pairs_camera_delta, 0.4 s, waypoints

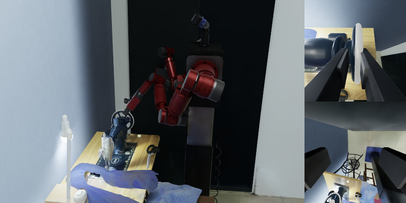R 72 -105 2381, -22 90 38, 97 24 -1, 78. L -159 63 1937, -59 73 35, 14 -34 93, 16. Camera 932, 0 -94 -34

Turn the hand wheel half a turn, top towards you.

L: position x=+17 y=+11 z=+2 rotation rx=+0.6 ry=-1.4 rz=+3.5 grip=-1
